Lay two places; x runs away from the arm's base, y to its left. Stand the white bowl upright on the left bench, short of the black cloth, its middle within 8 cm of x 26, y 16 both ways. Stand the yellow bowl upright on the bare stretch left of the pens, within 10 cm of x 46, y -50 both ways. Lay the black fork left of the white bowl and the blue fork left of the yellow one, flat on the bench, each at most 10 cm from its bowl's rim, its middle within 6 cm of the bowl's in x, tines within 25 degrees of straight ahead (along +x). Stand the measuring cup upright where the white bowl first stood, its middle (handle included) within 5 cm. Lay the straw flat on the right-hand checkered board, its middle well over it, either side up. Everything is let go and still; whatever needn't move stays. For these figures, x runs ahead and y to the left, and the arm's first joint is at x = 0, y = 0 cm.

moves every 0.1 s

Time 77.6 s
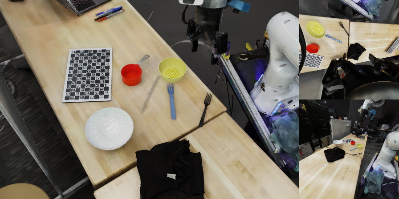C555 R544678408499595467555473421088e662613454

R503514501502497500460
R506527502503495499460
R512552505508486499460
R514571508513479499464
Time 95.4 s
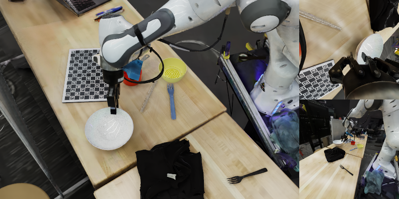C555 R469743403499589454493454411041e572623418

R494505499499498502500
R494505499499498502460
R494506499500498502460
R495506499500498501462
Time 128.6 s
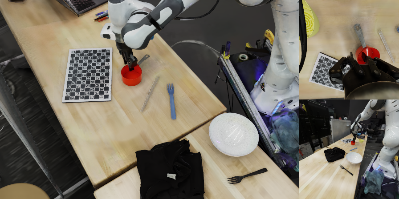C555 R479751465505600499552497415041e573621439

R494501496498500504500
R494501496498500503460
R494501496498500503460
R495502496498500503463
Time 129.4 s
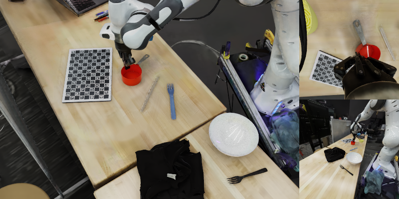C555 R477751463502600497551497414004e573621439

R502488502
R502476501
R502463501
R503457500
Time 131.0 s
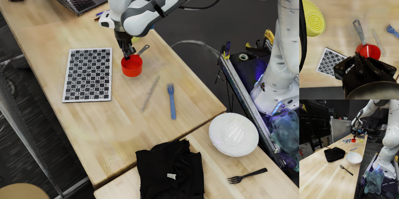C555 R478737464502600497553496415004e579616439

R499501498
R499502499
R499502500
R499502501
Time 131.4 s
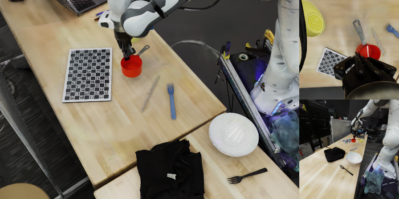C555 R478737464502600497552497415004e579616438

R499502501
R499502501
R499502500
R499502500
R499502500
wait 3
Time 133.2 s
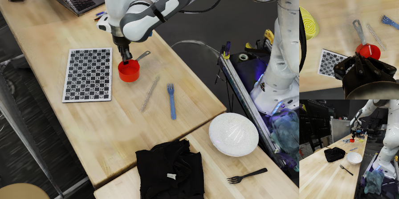C555 R476738456503600498534497406004e579616436

R493500433500555501497
R497501451499542502497
R498501452499545502497
R500501471498534502497
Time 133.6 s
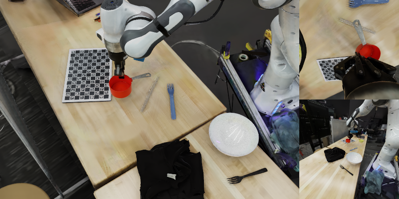C555 R474738438502600499489499401004e579616430

R499501463498541502497
R500501471498532502497
R498502459498540502497
R499503468498531502497
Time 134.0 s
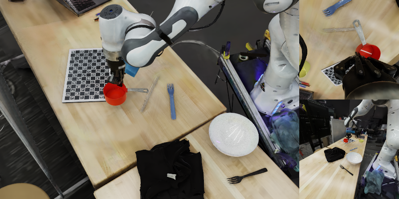C555 R473737428500600499455499411004e579616426

R497504458498540502497
R498504468498531502497
R496505459498540502497
R496504469498531502497
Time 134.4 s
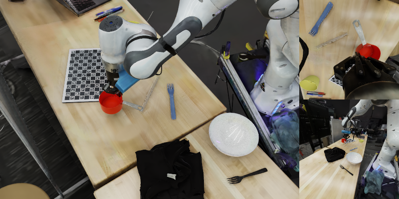C555 R473738417499600500427499432004e580617421

R493508457498540502497
R491511447498549502497
R490519444498542502497
R489527445499529501497
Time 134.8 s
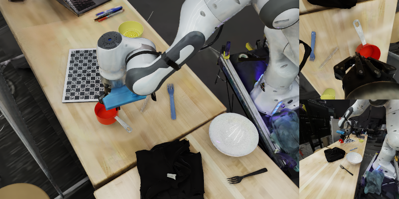C555 R472740401498600501406498466004e578619414

R491530463499516501497
R491531481498509501497
R492525495498505501497
R494518501498504501497
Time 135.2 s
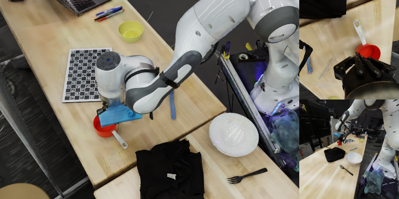C555 R471749394498600502403498475004e575624408

R495509501497503501497
R496504499497502501497
R497501499497502501497
R498500499497502501497
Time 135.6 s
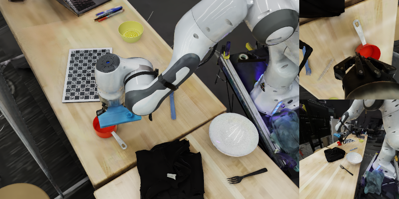C555 R470750394497600502403498475004e574625408

R498501499497502501537
R499502499497502501537
R499502500497501500535
R500502501498500500525
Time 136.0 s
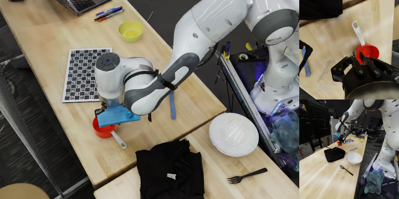C555 R469750394497600500403497478028e574625408

R501502501499500500516
R501502500499499500507
R502501499
R502501499
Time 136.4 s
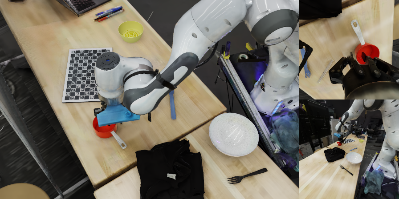C555 R469751394496600500402497478040e573625408

R502500499
R502500499
R502500499
hold
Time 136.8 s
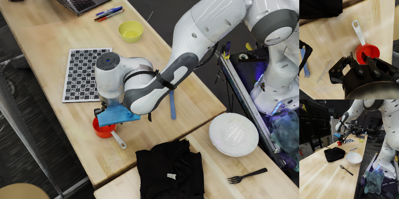C555 R469751394497600500403497477040e573625408

hold
hold
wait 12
R500488501
R501476501
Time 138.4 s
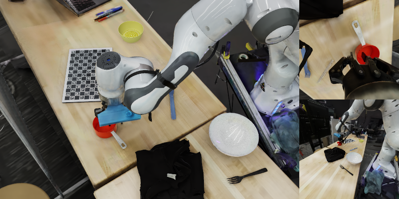C555 R469750394496600499403496477040e575624409

R517465510
R535459520501502498500
R560465534502504497500
R577472544503506496500
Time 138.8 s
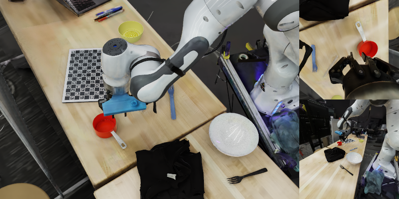C555 R476740399496600498402495479040e582617414

R588483547503508496500
R592489547502509497500
R591496545502509499500
R589500544501510500500
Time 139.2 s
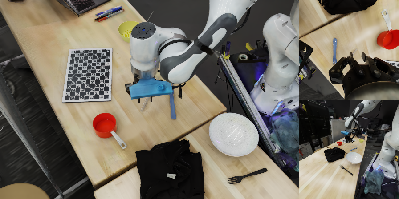C555 R501738413500600500401500485040e598607426

R583508541501510500500
R577514538500509501500
R556521529500508501500
R538527521500506501500
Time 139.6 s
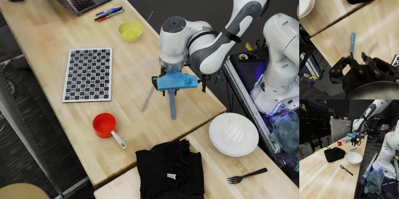C555 R523744423501600499400501491040e611603436

R518519513501505501500
R504511510502503501500
R496504508503503501500
R492501509503503501500
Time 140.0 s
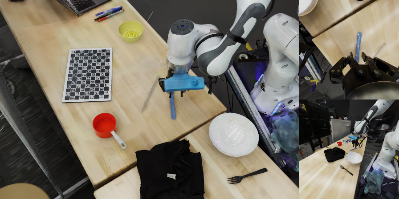C555 R528747424501600498400501492040e612602437

R492500509503503501500
R492501509503503501500
R493501508502503501500
R494501506
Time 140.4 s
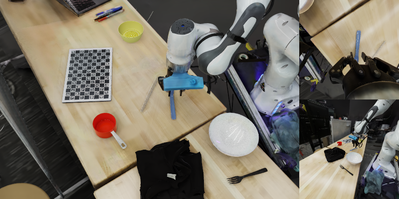C555 R527747426500600499400500494040e612602437

R495501503
R496501501
R497501499
R499501498
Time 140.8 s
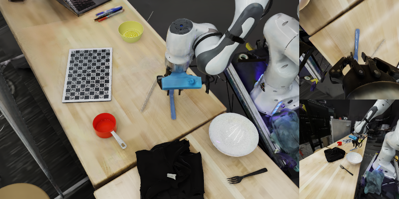C555 R526747427500600500400500495040e611603437

R500500498
hold
hold
hold
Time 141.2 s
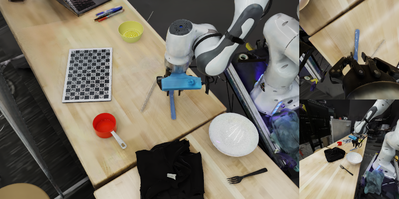C555 R525748426500600500400500495040e610603436

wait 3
R500508497
R498517495
R498524495
R499528496
R500525498
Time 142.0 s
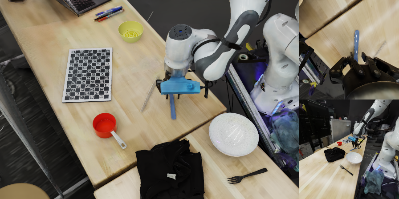C555 R525752425499600500400499497040e606604433

R500521500
R499514500
R499508499
R498504499
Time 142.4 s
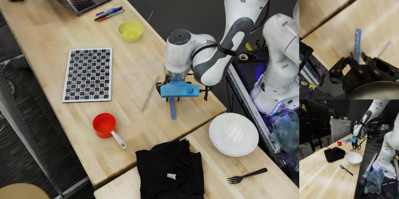C555 R525756425500600501400500497040e602605430

R499502498
R499502498
R499502498
R499502498499499500460
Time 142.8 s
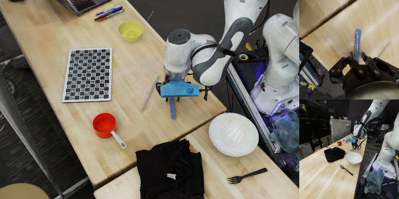C555 R525756425500600500400500496039e602605430

R500503499500499500460
R500502499500500500463
R500501500500500500473
R500494501500500500482
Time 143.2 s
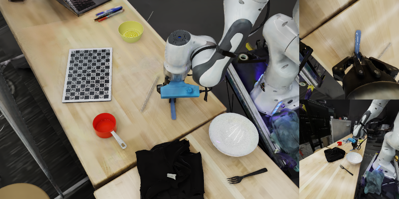C555 R525757424500600500400500495015e602605429

R500487502500500500486
R500475502500500499486
R502463502500500499486
R504458502
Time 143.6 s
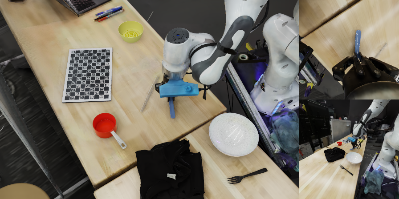C555 R523753424500600500400500493015e604604431

R506456503
R508467503500503499490
R509478504501503499490
R509488504501503499490
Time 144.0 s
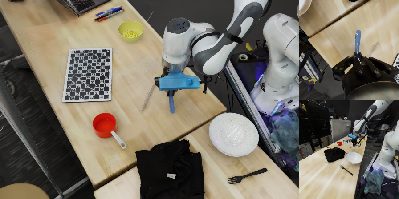C555 R522745424499600499400499493015e611603436

R510494504502503499490
R510496504502503498490
R510496504502503498490
R508496503
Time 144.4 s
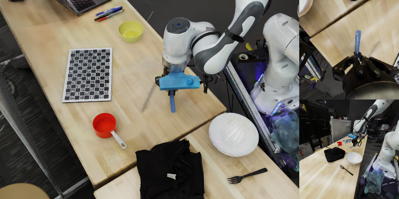C555 R524744424500600500400500494015e612602437

R506496502
R504497501
R503498500
hold
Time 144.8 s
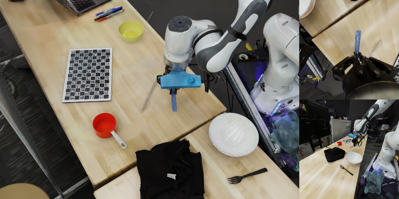C555 R525743425500600500400500496015e614602438

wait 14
R498500500
R498500500
R497499500
R491499511500493501490
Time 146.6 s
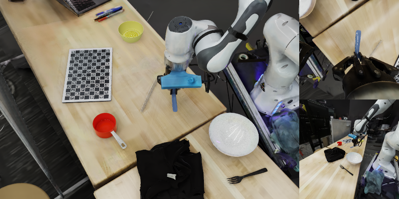C555 R525743425500600501400501496015e614602438

R484500523500486501490
R476500539500471500490
R479501537499473500490
R475502542499466500490
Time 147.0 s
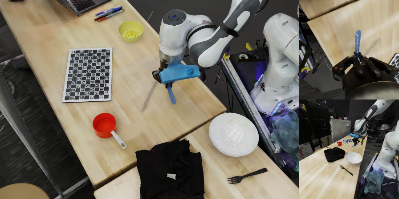C555 R520743434500600501404500473015e611603438

R481502531499472499490
R477502535499465499490
R480502530499470499490
R477502537499463499490
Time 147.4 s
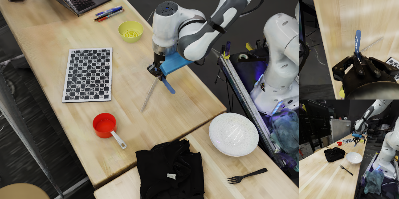C555 R514743444499600501417500444015e606604436

R480502533499468499490
R477501539499463499490
R480501533499468499490
R476501540499462499490
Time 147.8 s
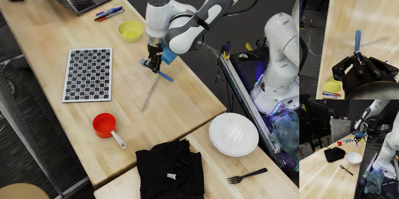C555 R508743454499600501441500419015e600605434

R480501533499467499490
R476502540499461498490
R479502532499468499490
R474503538499461499490
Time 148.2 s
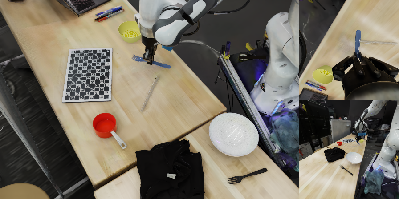C555 R502743466500600501472501404015e593608433

R478504529499468499490
R472508538499461499490
R477508528499470499490
R471511539498461499490
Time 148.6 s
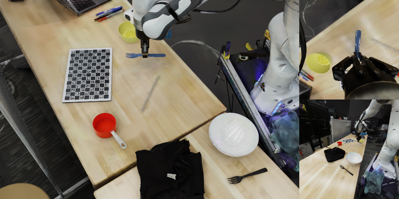C555 R496744476500600502506502400015e585612434

R471519539498469499490
R470526540498476500490
R476529530498486500490
R482530518498492500490
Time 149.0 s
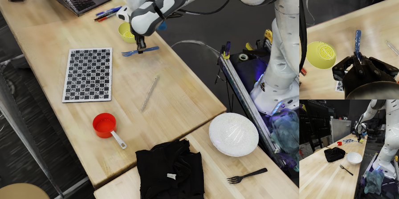C555 R491751487501600501528501404015e575619437

R486524506498496501490
R489516500499497502490
R490507499499498502490
R491501501499498503490
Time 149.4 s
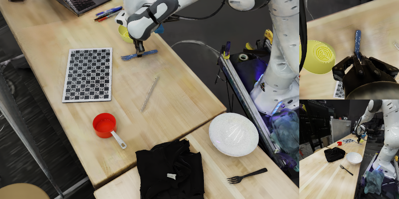C555 R489757488503600501529500404015e571623438

R492499501499498503490
R493499501499498503490
R494499501499498503526
R494499501499498503526
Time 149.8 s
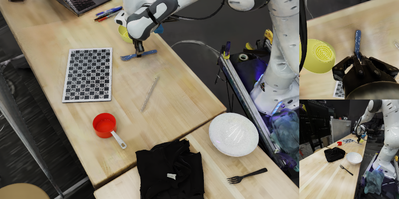C555 R489757488502600501530500405020e570623438

R494499502499499503525
R496499502500499502516
R497500501500500501507
hold
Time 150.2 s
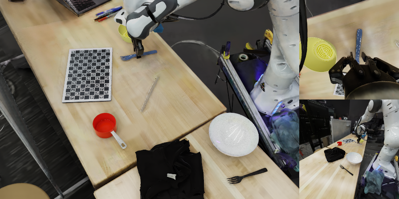C555 R488757488501600500531500405040e570623438

hold
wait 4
R501488499
R502476497
R508464479500490500500
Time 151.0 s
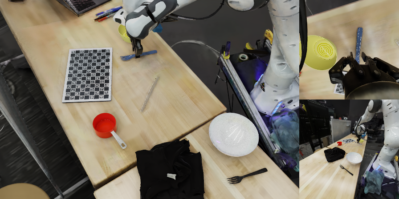C555 R486755488499600500531500405040e571622438

R516455462500481499500
R528459437500469498500
R539467419499461498500
R546479408499457498500
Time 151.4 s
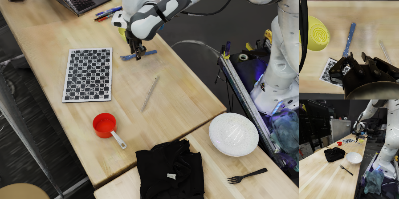C555 R488746472499600501558501418040e580615435

R549488407499455498500
R547496413500455499500
R544501420501456500500
R537507438501467500500
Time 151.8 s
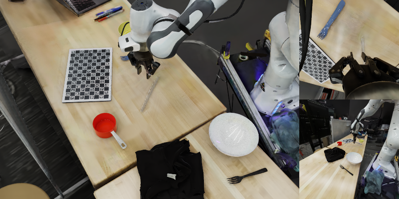C555 R497745445500600499587499451040e590609432

R531512455501477500500
R523509477501487500500
R517504492501493500500
R512499501501496500500
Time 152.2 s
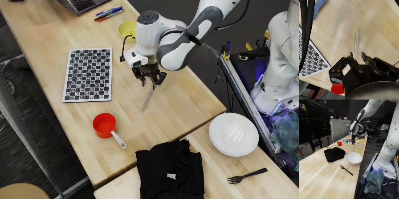C555 R501749436501600499593499463040e592609430

R510497502501497501500
R510497502
R510497502
R510497502
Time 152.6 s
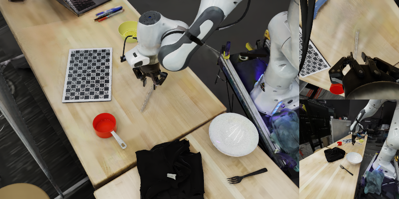C555 R503749436500600499593500464040e593608430

R507496502
R504497501
R501498500
hold
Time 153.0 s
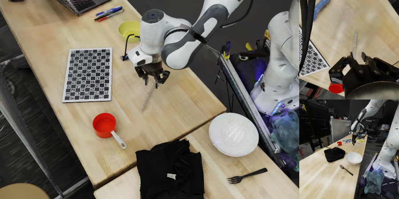C555 R504748437500600500594500465040e595607431

R499501499
R498502500
R498502500
R498502501
R498502501
R498502501
R498502500
R498502500
R498502500
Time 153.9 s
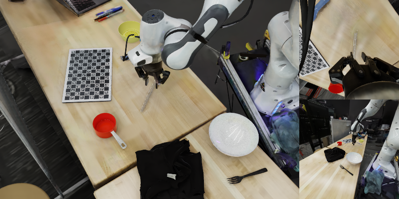C555 R504748437500600500594500465040e595607431

R498501500
hold
hold
hold
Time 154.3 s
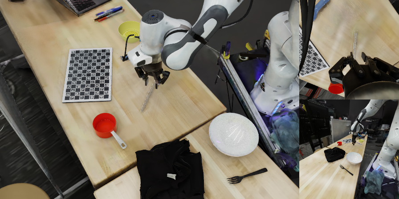C555 R504748437500600500594500465040e595607431

hold
hold
hold
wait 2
R498502497500502499500
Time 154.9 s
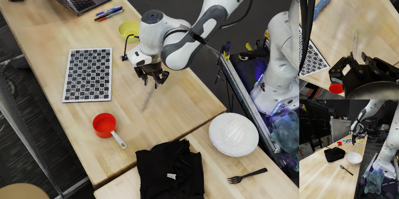C555 R504748437500600500594500465040e594608430

R495503494
R494511492500503499500
R494518492
R495523493
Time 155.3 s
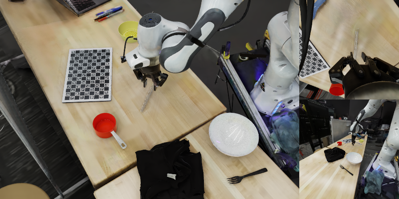C555 R503750435500600501593500463040e592609429

R494525494499502500500
R495521495
R496516496
R496510496
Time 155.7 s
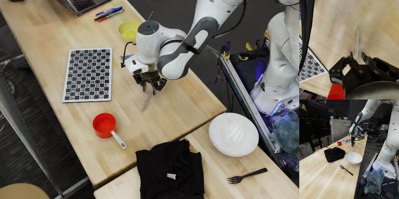C555 R502756435501600502592500462040e587611427

R497505497
R497502497
R498500497
R498500497
